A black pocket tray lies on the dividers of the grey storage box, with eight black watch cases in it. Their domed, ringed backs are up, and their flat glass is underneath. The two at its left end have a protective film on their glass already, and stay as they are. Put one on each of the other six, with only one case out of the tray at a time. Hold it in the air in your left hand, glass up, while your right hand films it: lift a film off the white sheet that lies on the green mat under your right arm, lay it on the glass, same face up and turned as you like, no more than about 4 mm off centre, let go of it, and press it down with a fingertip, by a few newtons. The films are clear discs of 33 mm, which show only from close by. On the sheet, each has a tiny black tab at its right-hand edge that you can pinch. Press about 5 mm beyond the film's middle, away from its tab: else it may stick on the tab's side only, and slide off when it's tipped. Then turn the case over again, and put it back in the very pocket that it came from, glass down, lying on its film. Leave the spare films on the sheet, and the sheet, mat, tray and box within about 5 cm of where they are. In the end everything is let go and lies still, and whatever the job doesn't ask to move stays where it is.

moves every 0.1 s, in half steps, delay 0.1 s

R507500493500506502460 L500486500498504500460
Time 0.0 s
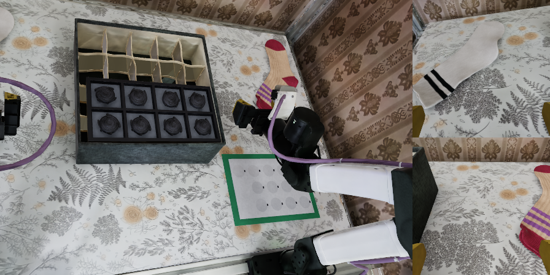C556 R601655368484539591598497519093 L451659337475541588597511522093

R513502486497512504460 L502470500498508500460
R528504471495524507471 L510440500496516501474
R541500459494536509491 L517408507497524504494
R542494462496538509495 L518412510497524504500
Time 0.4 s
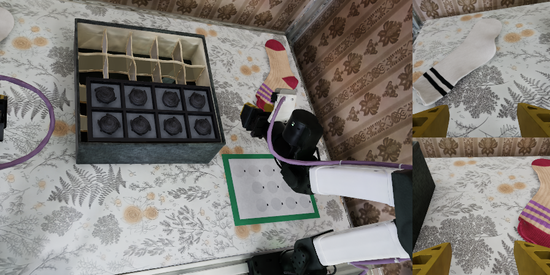C556 R602656365487541590599498515048 L451656337478544587598511519050

R549494459496544511500 L534426503489530502500
R558502455491550513500 L550448494480536500500
R551506459492542509500 L542466492482530500500
R556508456492546511500 L556462493484534501500
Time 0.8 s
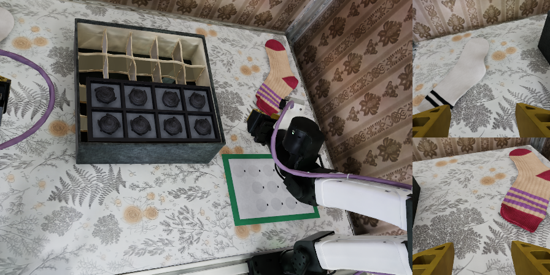C556 R608655359502542591600505495045 L456641338490545589599513505049

R562514447490552510500 L571466492484538501500
R569514438487556512500 L591462494483544503500
R575514433487560512500 L603456494487546504500
R562514447488548508500 L579468493491536502500
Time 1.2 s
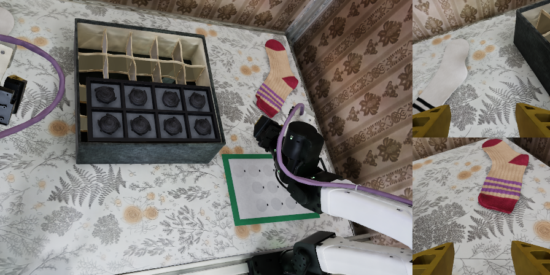C556 R613655353516546587597510477045 L464638338502552586599513490049

R560516447489548506500 L576478489490534500500
R560514447489548506500 L582482490489534502500
R550502455493542505500 L576476495494532501500
R549494457497544505500 L582478496494532501500
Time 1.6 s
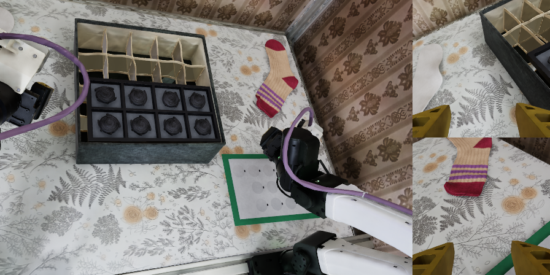C556 R621659346531554578590512457045 L476637337515557581596513473049

R549490457496546507500 L584486496492532500500
R546486462499542506500 L580490496492530500500
R549488459497544505500 L582496498492530500500
R554490454497546505500 L584502496489530502500
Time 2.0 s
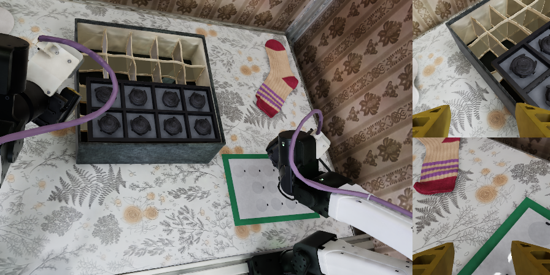C556 R626661340541559570580514442045 L488636337526560576591512460049

R549490457497544504500 L580500498492530500500
R552492453497544504500 L582500498492530500500
R559492451495548503500 L584502496492530500500
R556492454496544501500 L580502498494528501500
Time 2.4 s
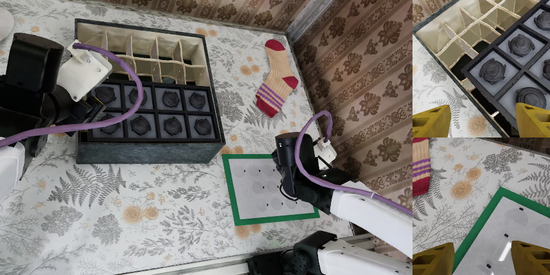C556 R630663334549564559568516428045 L500638337535564569584511448049

R555494452494544501500 L582504496494528501500
R551498451494542501500 L578504497494526501500
R550498453492540498500 L578504499494526499500
R538496463493530496500 L555498501496518499500
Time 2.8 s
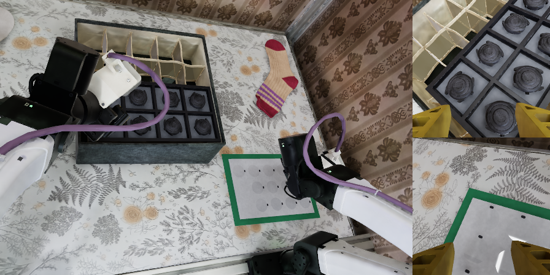C556 R636664329556568548551517416045 L512641336542567561577509437049

R533502468493524496500 L545496499496516499500
R528504471495522497500 L543494498498516500500
R528508473493520496500 L545496499498516498500
R526510473491518496500 L541498498496514499500
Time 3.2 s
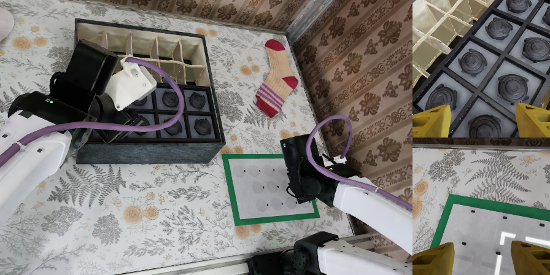C556 R640665326560569541541517411045 L518642337546568557573508432049

R524510472491516496500 L535496499498514498500
R520510471491514496500 L535492501498512498500
R520512471490512498500 L533492500498512498500
R520514469490512498500 L535492501498512498500
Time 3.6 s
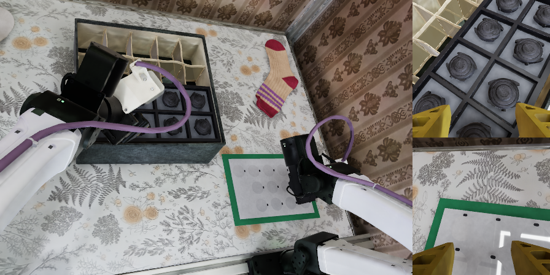C556 R642667325561570537535518408045 L522644336548569554570507429049

R523514468489512496500 L533494498498512498500
R518512469489508496500 L527494497498512498500
R516510471489506496500 L523492498498510498500
R513508474491506494500 L518488500500508498500
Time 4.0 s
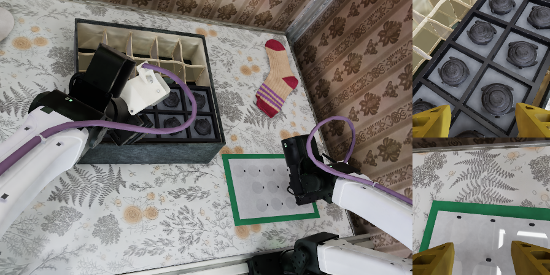C556 R643668324562571534532517407045 L524644336549570553569507428049

R513506476491504494500 L516488499500508498500
R513506476491504494500 L516488499500508498500
R513506476489504494500 L515488499500508498500
R513504478491504494500 L513490498500506498500
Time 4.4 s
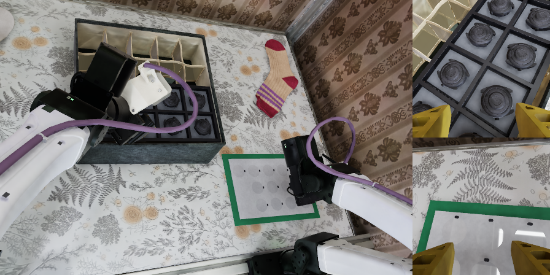C556 R643668323562571534531517407045 L525644337549569553568507427049

R512502482493504495500 L509498498
R509500487495502495500 L505504497
R507498493
R505496497
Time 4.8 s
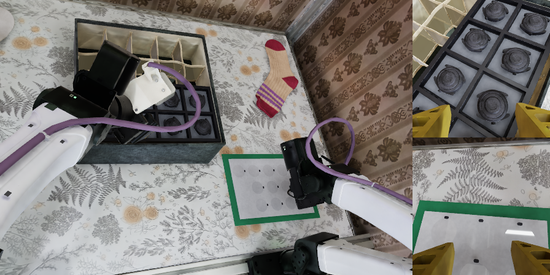C556 R644669321563572530530514406045 L527643336551569551567506426049

R504496499
R504496501
hold
hold
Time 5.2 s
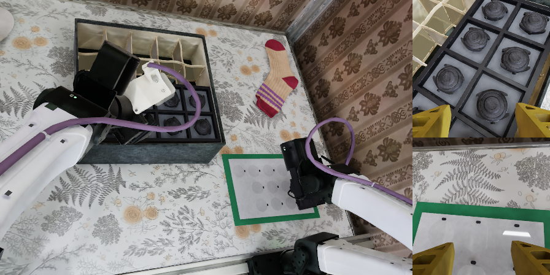C556 R644669320564571530530513405045 L527643336551569551566506425049

hold
hold
R504504499500502500480 L502506500498500500500
R511508498498506500480 L506512501496500501500
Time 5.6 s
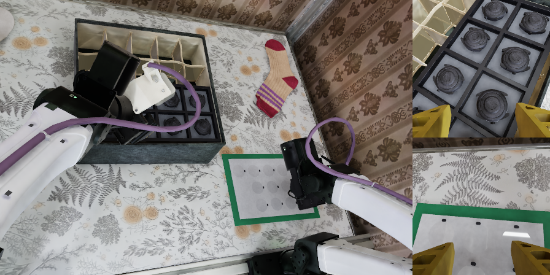C556 R645669320564571530530513405040 L527643336551569551566506425049

R515510497498508500490 L508518500
R516512499498508500500 L508522500494502501500
R514512503502506500500 L508524500494500501500
R513512507502506500500 L508526500494500501500
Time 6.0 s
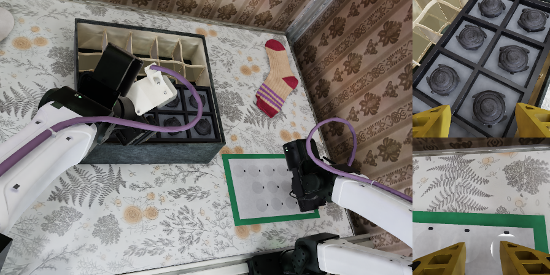C556 R648670318566571524525510404026 L528646336551571549566505425049

R513510507502504500500 L510524500494500501500
R513510509502504500500 L510520502
R513510507502504500500 L509520504494498499500
R511512506502504500500 L507514505
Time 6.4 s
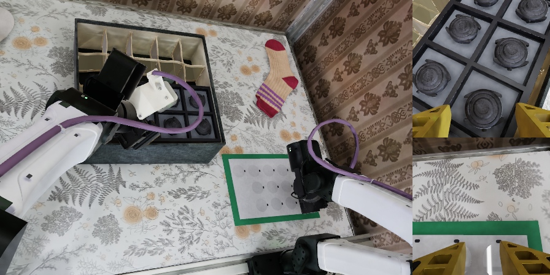C556 R651672317568571519519508402026 L529651335550574545564503423049

R513512507502504500500 L505512507498498500500
R511512506502504500500 L503508505
R507510507500500500500 L503508505498496500500
R500510508498498500500 L501508506
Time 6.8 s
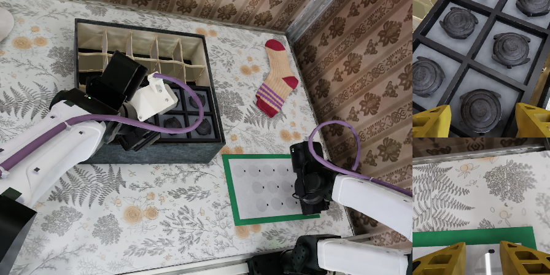C556 R653674315569571516515507401026 L530652335550575543564502423049

R498508510 L501510506
R498508508498496500500 L499510506498496500500
R498508510500496500500 L499510506
R498508508498496500500 L499510506498496500500
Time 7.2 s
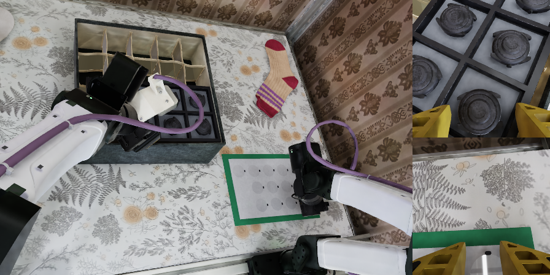C556 R653675315569571514515504401026 L530654335550576542564501423049

R499508506498498500500 L499510506
R498508508498498500500 L499510506498496500500
R498506508498498500500 L499510506
R498506508498498500500 L499512506
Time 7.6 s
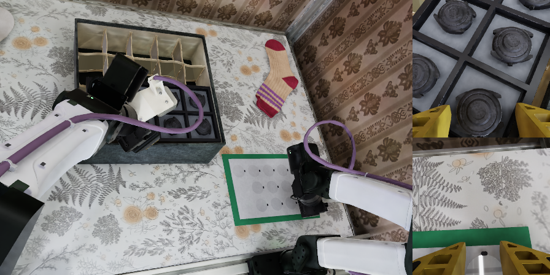C556 R653676314569571511515501401026 L530655336549576542564501423049

R498506508498498500500 L499514506496496499500
R498506508 L497516504
R498506510500498502500 L497516504
R498504510500498502500 L496514499
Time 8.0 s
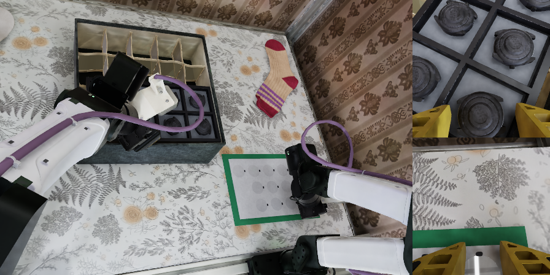C556 R654677313570571509515498401026 L530655336550576542564500423049

R498506510 L496514499
R496506509498496502500 L496514499
R496506509 L496514499
R496504509 L496514499
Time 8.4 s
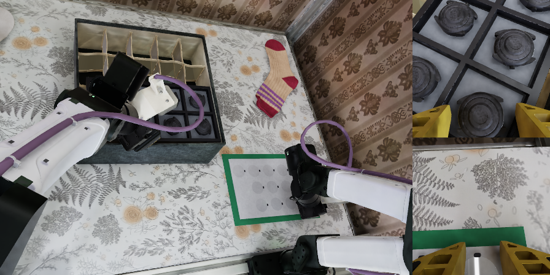C556 R654678313570571508515497401026 L530655336550576542564500423049

R496504509 L496514499
R496504509 L495512497
R496504509 L495512495
R496504509 L495510495
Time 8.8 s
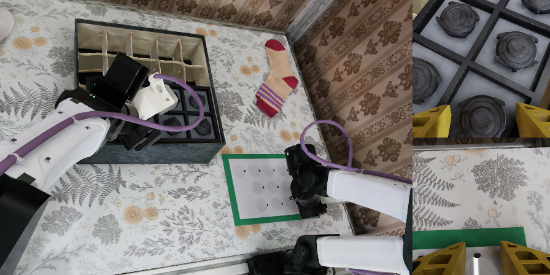C556 R654678313570571508515497401026 L531655337550576542565500424049

R496504509 L495510493
R496504509 L495510493
R494504509 L495510493
R494504509 L495510493
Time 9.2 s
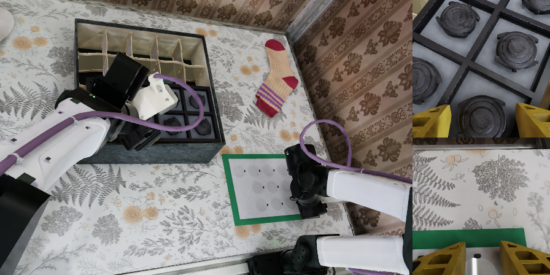C556 R654678313570571508516496401026 L531656337550576542565500424049

R494504509 L497508493
R494504509 L497508493
R494504509 L495508493
R494504509 L495508493
R494504509 L497508493
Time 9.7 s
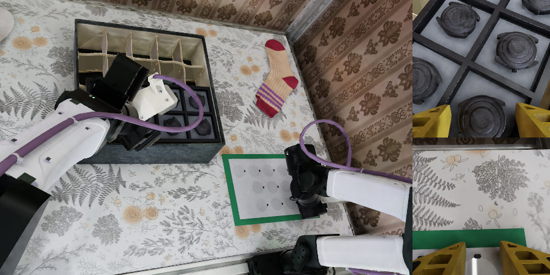C556 R654678313570571508516496401026 L531656337550576542565500424049

R494504509 L497506493
R494504509 L495506495
R494504509 L495506495
R494504509 L497506493
R494504509 L499504496
R494504509 L499504496
R494504509 L496504497
R494504509 L496504497
R494504509 L497504495
R494504509 L499504496
R494504509504500503474 L499504496498500502492
R494504509504500503474 L499504496498500502492
R494504499499500504491 L498502500500500502495
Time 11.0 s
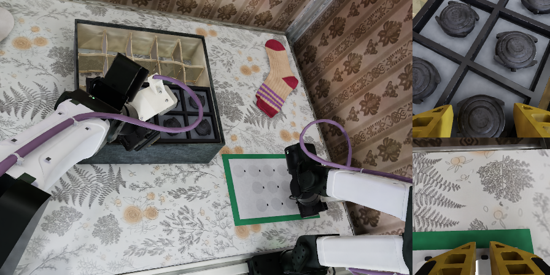C556 R654677314570570510516498401007 L531656336550576542565499424044

R494504499
R494504499
R494504499
R494504499 L498500502500500502485
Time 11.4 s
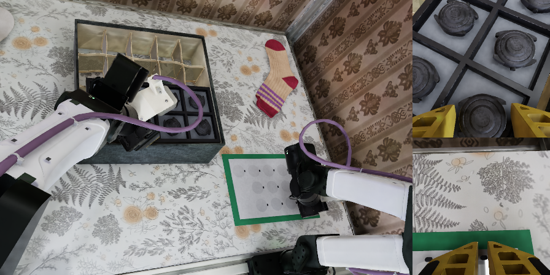C556 R654677314571570510516498401006 L531656336550576542565499424041

R494504499 L498500500500500502485
R494504499 L500500500500500502487
R494506499 L500500500500500502487
R494506499 L498500500500500500487
R494504499
R494504499
R494504499
R494504499
R494504499
R494504499
R494504499
R494504499
R494504499
R496504499
R496504499
R496502499
R496502499
R496500501 L500484500504500499490
R495496505504500503495 L502468500509500498490
R495494507505500503495 L502448502513500495490
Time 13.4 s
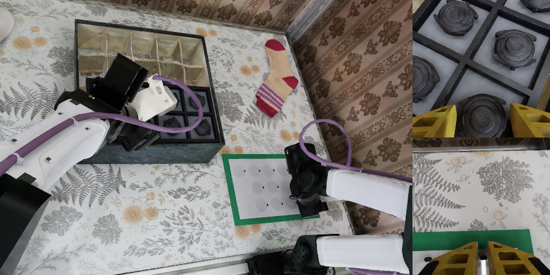C556 R654677314571570510516497401006 L531656336550576541565499424040

R496490509509500504495 L501428504518500493490
R496488509508500502495 L507410516527502489490
R498486510508500500495 L519394528535506487490
R502482509507500497495 L536380552546512483490
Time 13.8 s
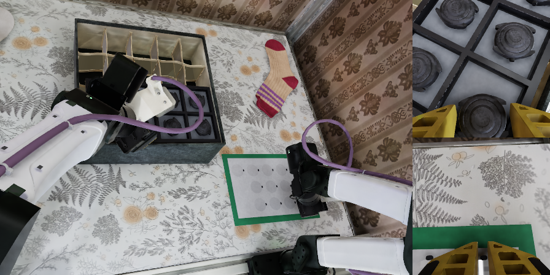C556 R653678314568573511516499401006 L529654334548578541565500424040

R505478507505500495495 L550364575557518481490
R507478507505500495495 L550368577555514478490
R508478510506500491495 L549372573551512478490
R510478512506500489495 L549380571549512477490
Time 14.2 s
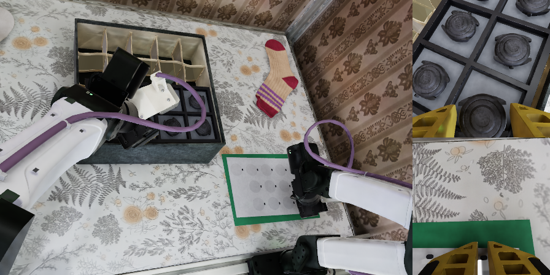C556 R652678314565575511517500401006 L530650336549575544562506421040

R512468513506500489495 L561368584558516477490
R512468513506500489495 L561368584558516475490
R512468513507500487495 L558376575552514476490
R514462513507500487495 L564368578558518475490
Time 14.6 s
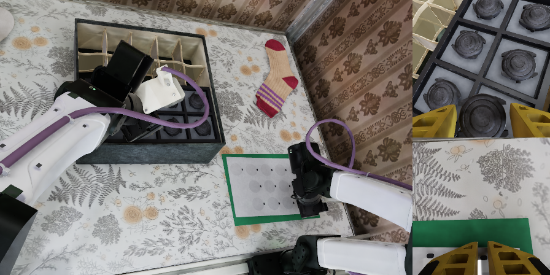C556 R652677314565576511517500401006 L531647340550572548559512420040

R514464513507500487495 L563372574554516476490
R513466515509502487495 L558376569550514475490
R514468513507500487495 L556374564550514475490
R514460513507500485495 L566360576558520473490
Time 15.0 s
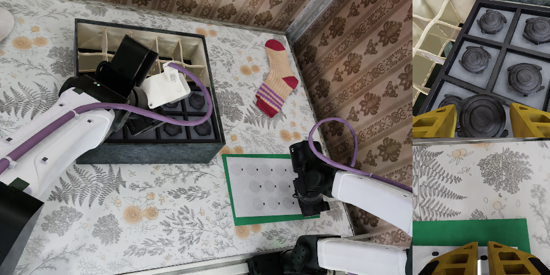C556 R651675313564576510517499401006 L533645343552569550556516419040

R514460513507500485495 L565364574558518475490
R515462515509500485495 L560368565552516474490
R516456513507502485495 L566358568560518475490
R516460511507502485495 L562362566556518475490
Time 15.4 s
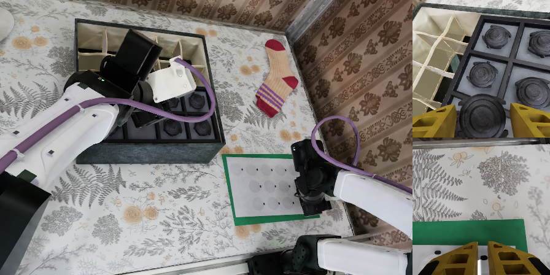C556 R651674313564576510517499401006 L536642347555565552553522418040

R515462515509500485495 L557366560552516474490
R516466511509500485495 L553370553550514475490
R509452514507494485495 L564354568560518475490
R509454514507496485495 L562356566558518475490
